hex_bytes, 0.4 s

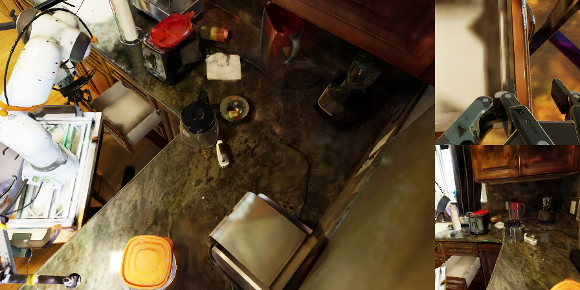R -681 1304 850, 32 88 -36, -69 -4 -72, 46. Camera 1446, 0 90 45, 100 0 0

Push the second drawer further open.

8027FE8058008008007BB
